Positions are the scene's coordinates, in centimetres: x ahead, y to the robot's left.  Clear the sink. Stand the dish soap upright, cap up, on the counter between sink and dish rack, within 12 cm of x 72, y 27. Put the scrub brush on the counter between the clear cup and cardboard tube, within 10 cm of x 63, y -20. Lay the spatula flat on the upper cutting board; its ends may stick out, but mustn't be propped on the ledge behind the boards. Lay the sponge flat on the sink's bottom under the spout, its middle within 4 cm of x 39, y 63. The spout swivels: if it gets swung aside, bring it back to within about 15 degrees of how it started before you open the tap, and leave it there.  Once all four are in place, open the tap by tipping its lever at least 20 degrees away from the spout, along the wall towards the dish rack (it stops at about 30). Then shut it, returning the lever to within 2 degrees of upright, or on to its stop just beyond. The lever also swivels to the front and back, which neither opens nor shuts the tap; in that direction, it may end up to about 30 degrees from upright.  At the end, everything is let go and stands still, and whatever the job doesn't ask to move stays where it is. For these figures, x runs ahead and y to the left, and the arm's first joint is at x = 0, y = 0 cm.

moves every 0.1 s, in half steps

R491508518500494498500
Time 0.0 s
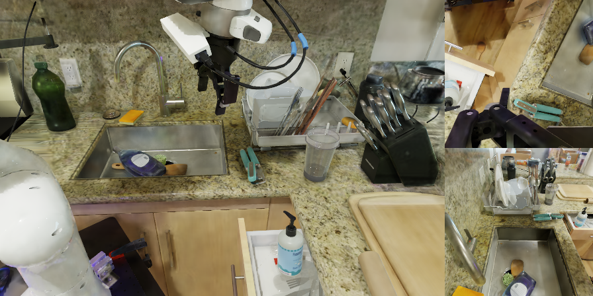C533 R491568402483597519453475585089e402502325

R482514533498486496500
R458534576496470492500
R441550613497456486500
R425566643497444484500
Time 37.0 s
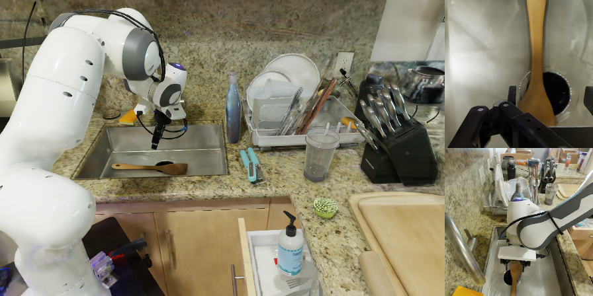C533 R429660505466594502504499600076e439536403

R498504502
hold
hold
R498496498
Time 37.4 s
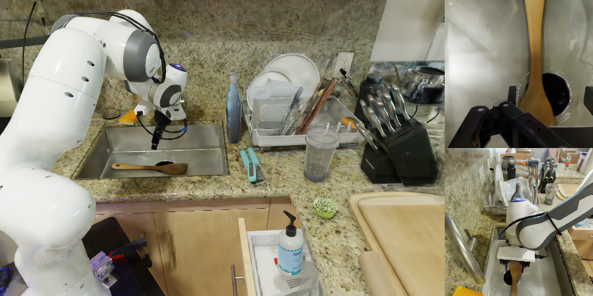C533 R429660506466594502505500600076e439537403

R500496498
R502498496
R502498496
R502498496
R502498496
R502498496
R498514496
R492530496
R482574497498496500500
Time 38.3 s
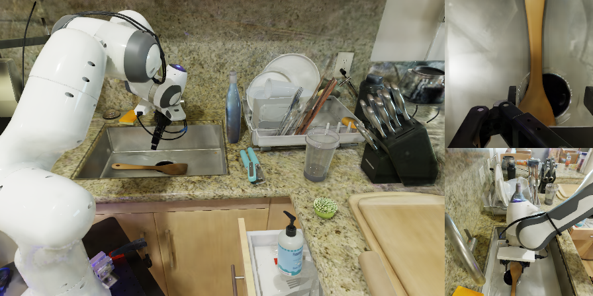C533 R428661506465594501505500600076e439538404

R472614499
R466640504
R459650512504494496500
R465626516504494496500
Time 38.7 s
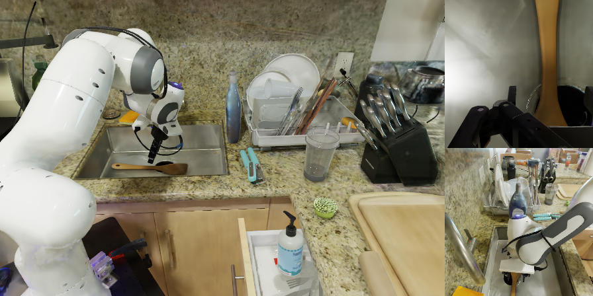C533 R423679503464593499505503600076e440546409

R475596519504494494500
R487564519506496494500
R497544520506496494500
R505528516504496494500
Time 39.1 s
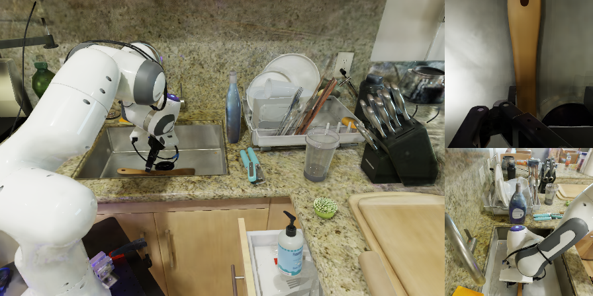C533 R419688504463593500504502600076e439553412

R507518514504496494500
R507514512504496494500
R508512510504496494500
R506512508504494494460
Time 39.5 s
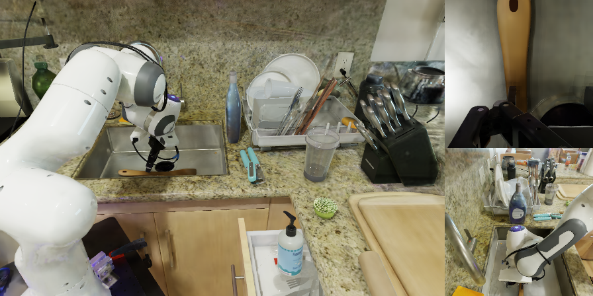C533 R419689505463593500505502600074e439554413

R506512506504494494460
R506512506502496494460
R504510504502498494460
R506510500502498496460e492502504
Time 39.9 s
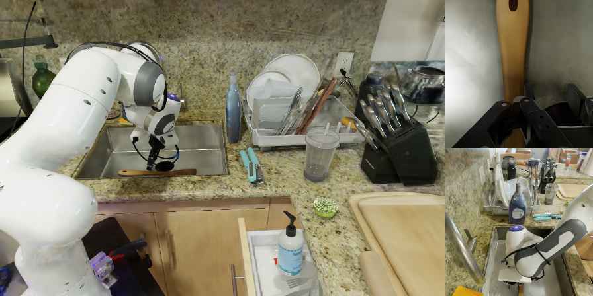C533 R419689506464593501503501600038e438554413

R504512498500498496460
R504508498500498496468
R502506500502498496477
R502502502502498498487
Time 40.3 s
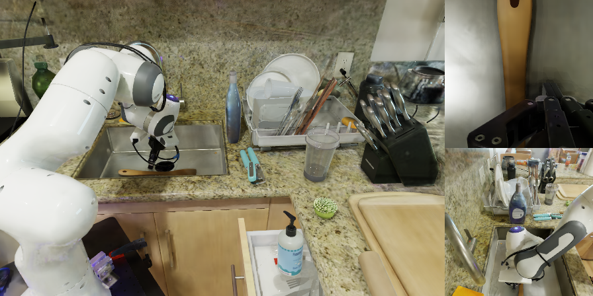C533 R419690506465594500503501600001e438554413

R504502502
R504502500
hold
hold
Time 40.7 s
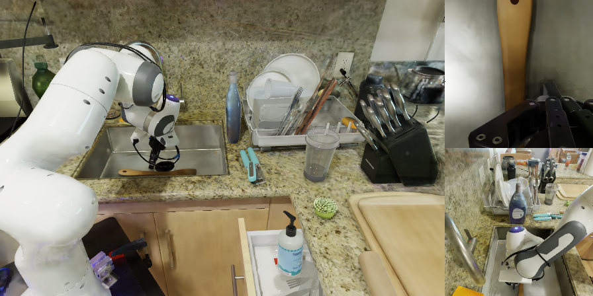C533 R420690506466594501502500600000e438554413

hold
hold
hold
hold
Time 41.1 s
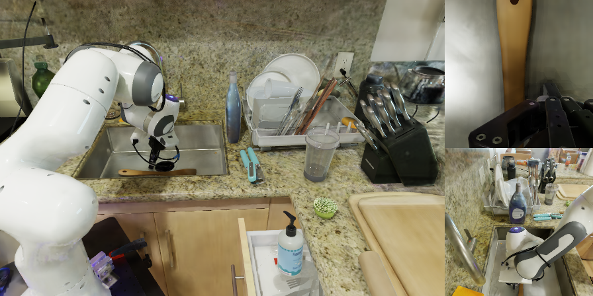C533 R420690506466594501502500600000e437554413

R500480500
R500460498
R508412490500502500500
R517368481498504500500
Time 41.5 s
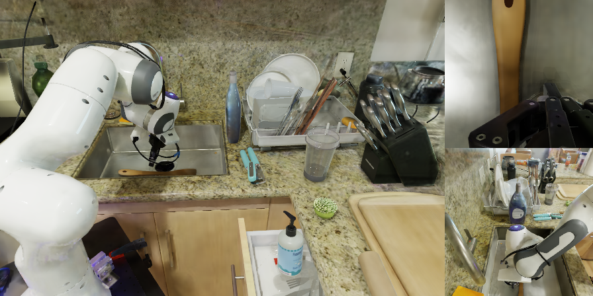C533 R420686508466594503503498600000e437551412

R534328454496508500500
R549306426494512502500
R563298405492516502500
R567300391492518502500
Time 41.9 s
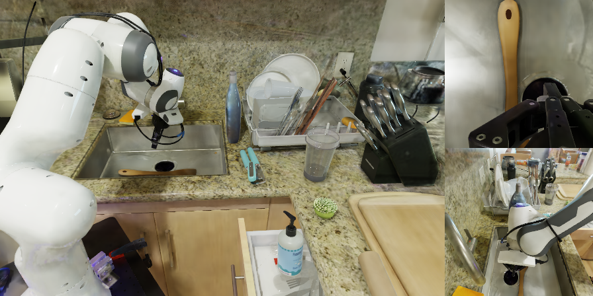C533 R428660506466594506507496600000e437535402

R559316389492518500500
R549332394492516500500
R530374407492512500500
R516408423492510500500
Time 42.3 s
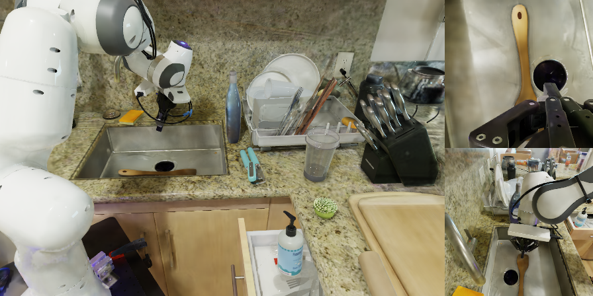C533 R437637497466594508513496599000e436520389

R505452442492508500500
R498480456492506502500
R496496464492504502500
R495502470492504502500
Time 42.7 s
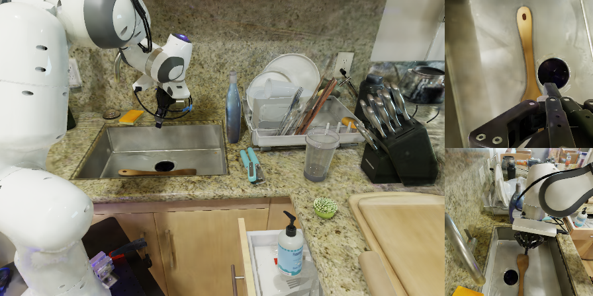C533 R437631494467594508515497599000e435516384

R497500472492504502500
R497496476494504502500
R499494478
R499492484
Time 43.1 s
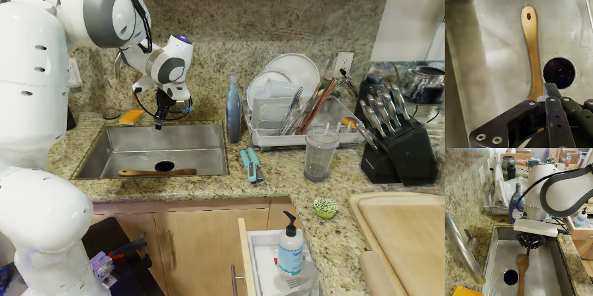C533 R437632491466594506516500599000e435516384

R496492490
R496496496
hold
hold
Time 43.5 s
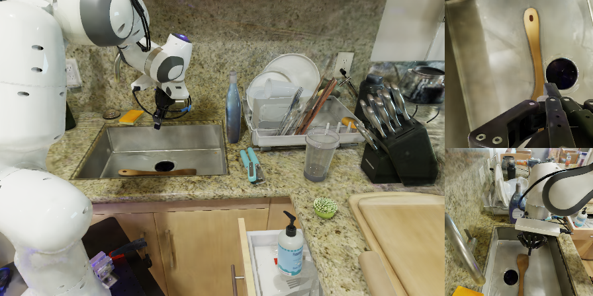C533 R437631490466594506517500599000e435515383

R502504502
R504504502
R504502504
R504502504
R502502504
R502502504
R502502504
R502502504
R500518506500498500540
R498536508500496500540
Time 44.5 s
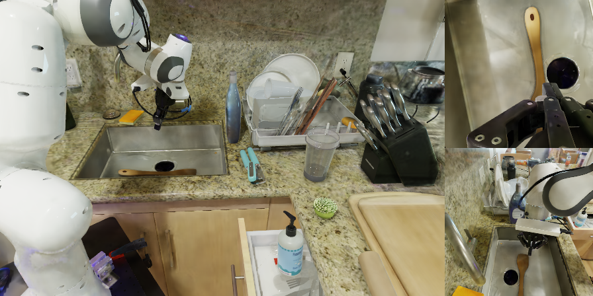C533 R437632489466594505516500599008e435515383

R495580514500492500540
R493622522502488500540
R489660530502484500540
R486682533502482500540
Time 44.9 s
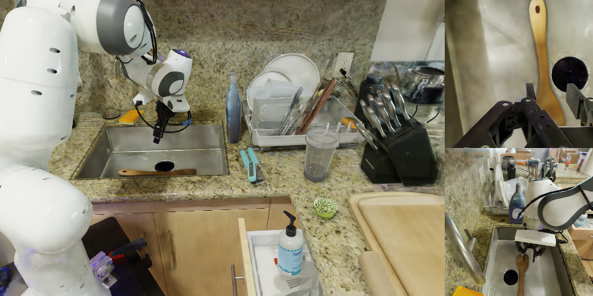C533 R436644489466594503513501599041e437519388

R484690539502480500535
R484690545504480500526
R480674543504484500517
R476658537504488500507
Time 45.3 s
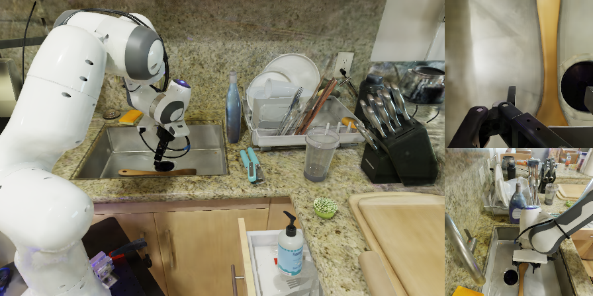C533 R432673492465594500504502600077e442535401

R479624531504492500500
R481594527504494498500
R489564524504496498500
R493546520502496496500
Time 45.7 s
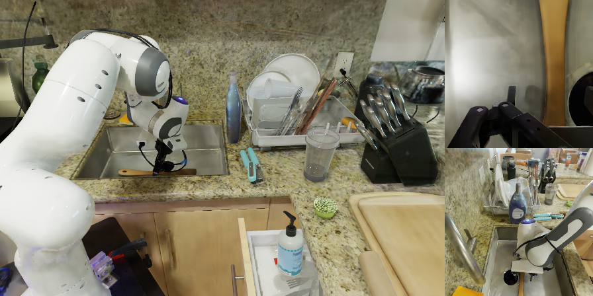C533 R428687493464593500503501600077e443545407

R499528516
R503520514502496496500
R507514512
R508514510
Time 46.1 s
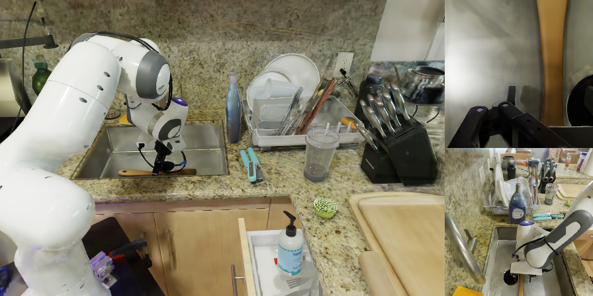C533 R428688494464593500503501600077e443547408

R508514508502496496460
R508514506502496496460
R506514506502498496460
R504510504502498498460
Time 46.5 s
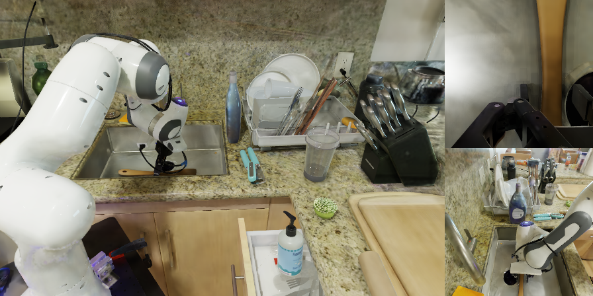C533 R429689495466594500502500600048e442548409

R500506504500498498460
R500500502500500500460
R500498502500500500467
R500498498500500502477
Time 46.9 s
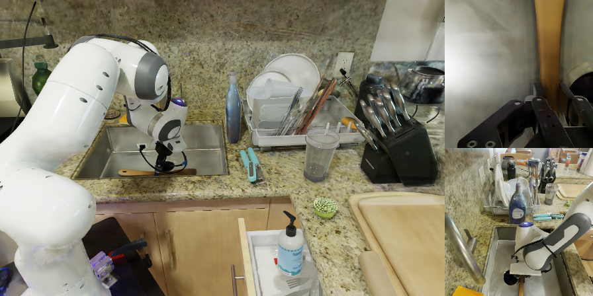C533 R429690496466594500501500600022e442548409

R500498498500502502478
R500498498500502502478
R500498498500502502478
hold
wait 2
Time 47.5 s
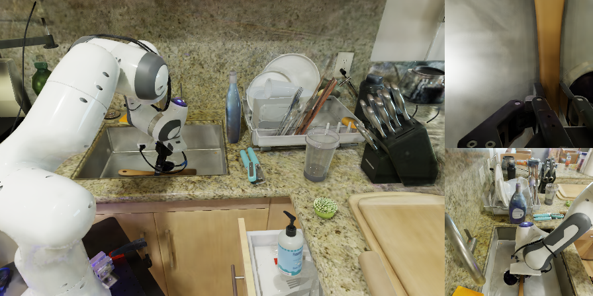C533 R429690496466594501502500600022e442548409

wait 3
R498500498
R496498498
R496498498
R496500498
R496500498
R496498498
R496500498
R496500498
hold
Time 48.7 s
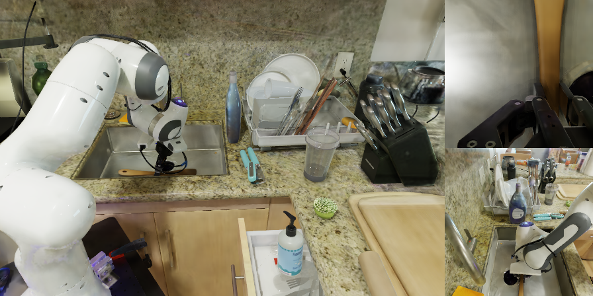C533 R429690496466594501502500600022e442548409

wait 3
R500480498
R500462498
R504416496
R508374492498502498490
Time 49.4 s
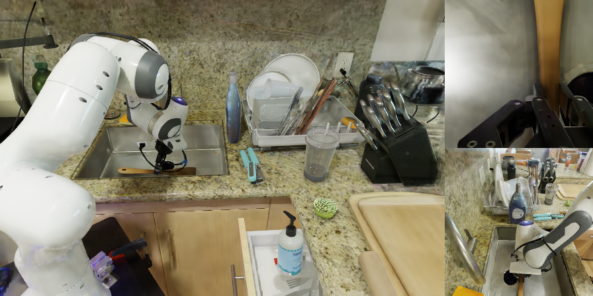C533 R428686497465594502502499600022e442546408

R519330481498508498490
R527304471496512498490
R532292461496516498490
R532290453496518498490
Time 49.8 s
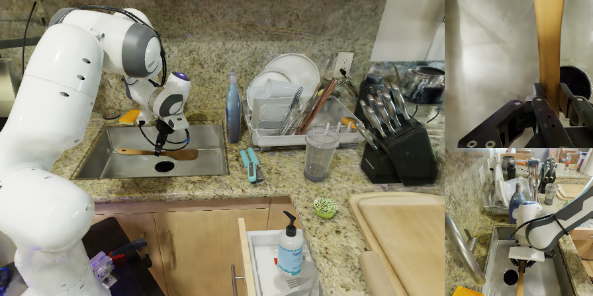C533 R432661497465594504505498600022e440531399

R530308453496520498490
R524326453494518498490
R516368461494516498490
R511404469496512498490
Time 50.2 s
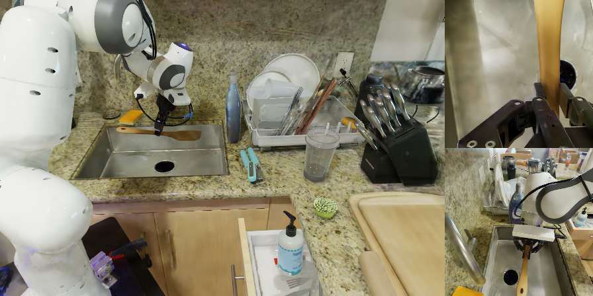C533 R437636493466594506512498599022e437518387

R505446476496510498490
R501474482496508500490
R501488488496506500490
R500492492496506500490
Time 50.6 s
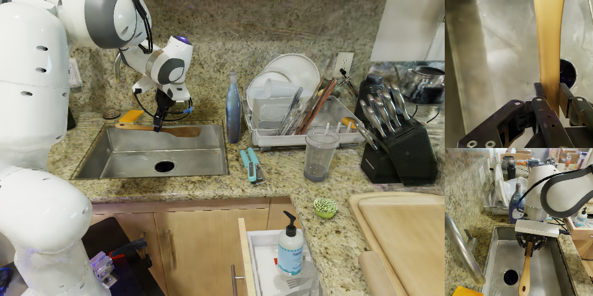C533 R437633491466594506513499599022e435516384

R502490494496506500490
R502488496498506498490
R502488498
R502488498
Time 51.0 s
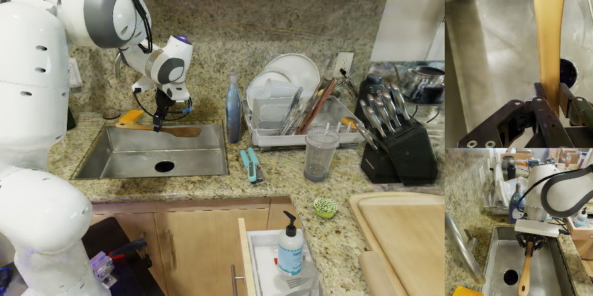C533 R437632491466594506515500599022e435515383

R502492496
R502496496
R502502496
R502504498
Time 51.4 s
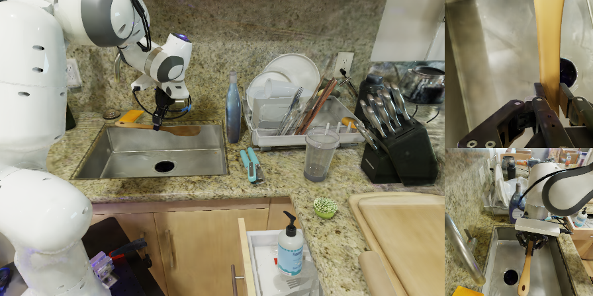C533 R437631490466594506516500599022e435515383

R502504498
hold
hold
hold
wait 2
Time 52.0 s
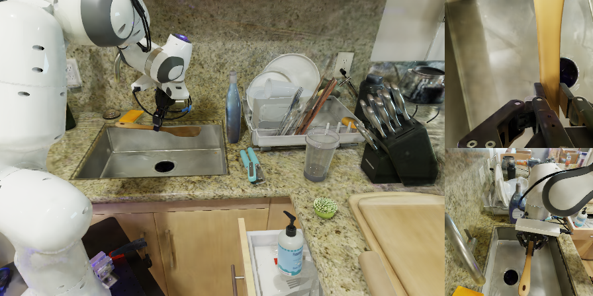C533 R437631490466594505516500599022e435515383

hold
hold
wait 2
R519498489500504500490
R535496476500508500490
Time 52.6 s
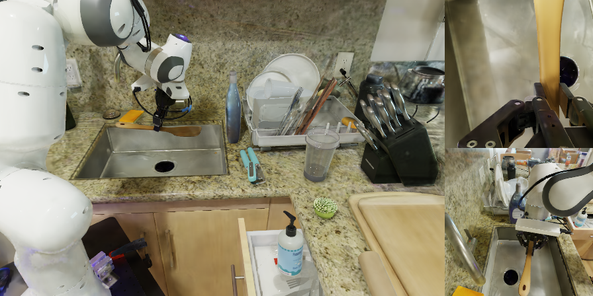C533 R437631490467594505516500599022e435515383

R571492445500516500490
R598486418500524502490
R623482394502532502490
R636478378504534504490
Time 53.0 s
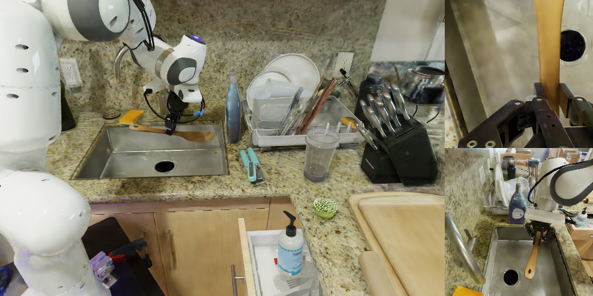C533 R454630479469595507528502596022e435511376

R640476370506536504490
R636476370506536502490
R634478372506536502490
R630478376506536502490
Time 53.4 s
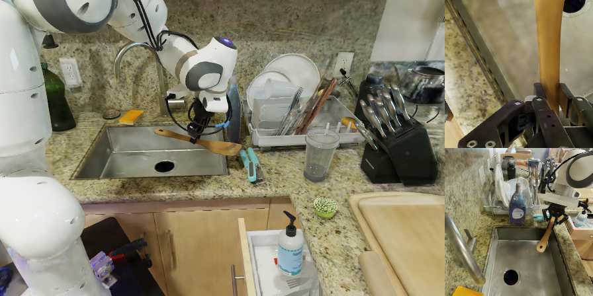C533 R478627459471595514546501589022e436507366

R630480380506534502490
R630480382504534504490
R632480384504534504490
R632480384504534504490
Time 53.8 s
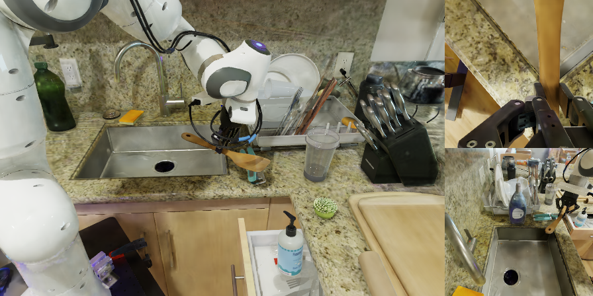C533 R500624440475595519562500578022e437505359

R633480386506534504490
R633480388506534504490
R637478392506534506490
R643478399506534506490
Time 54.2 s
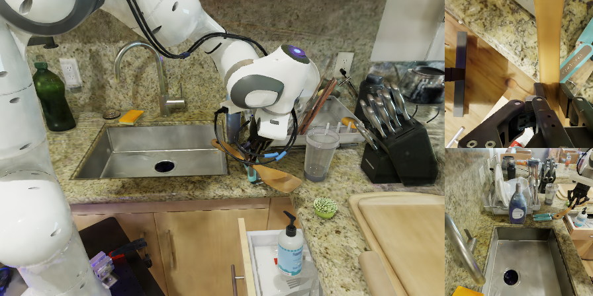C533 R521621420480595524576499565022e440505354

R651482403506534506490
R659490407504536504490
R664498410504536506490
R670504412504538506490
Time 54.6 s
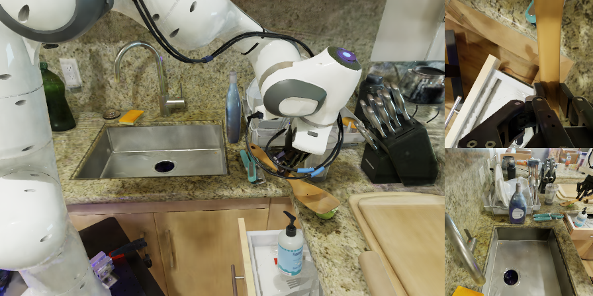C533 R540618404485595528586498551022e445506352

R674508414504542506490
R680510416504544506490
R682514420504546506490
R686518423504546506490
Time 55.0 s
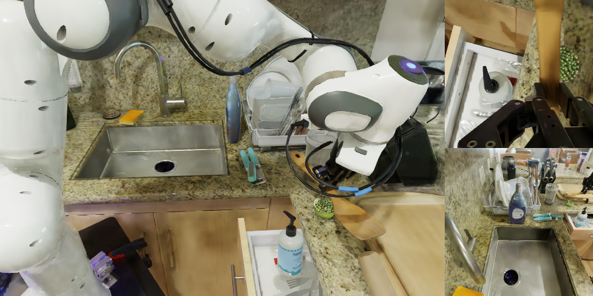C533 R566617386493595531596498528022e459513353

R690522425504548506490
R694526425504550506490
R694532427504550506490
R696536427506548506490
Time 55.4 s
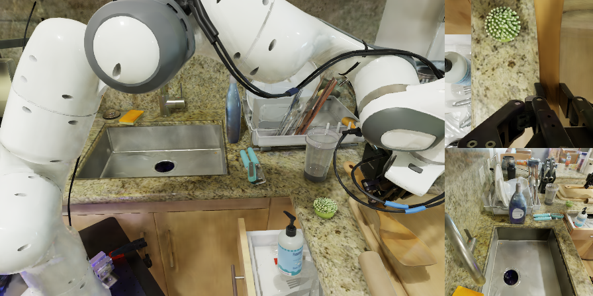C533 R591617372502595532600498502022e474525352

R673556440506540506490
R653576449506534504490
R611604471506520504490
R579620490506510504490
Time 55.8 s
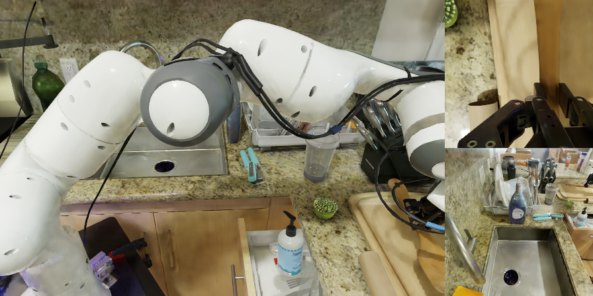C533 R610626362506595531599498486022e487541349

R550610504506504504490
R533590512506502502490
R525564513508502500490
R523544513508504500490
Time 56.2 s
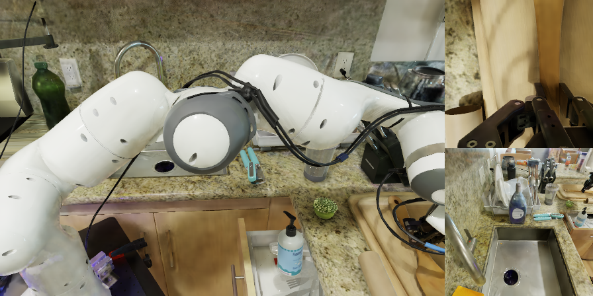C533 R613638361504595530599500485022e492551349

R522528511510504498490
R520522511510504498490
R518518509510504498490
R516518509510502498490
R516518509510502498490
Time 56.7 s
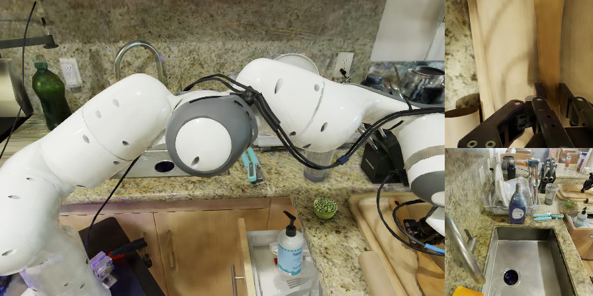C533 R614639362505595530599500485022e493553348

R514520509510502498490
R514518507508502500490
R510514502
R506506502
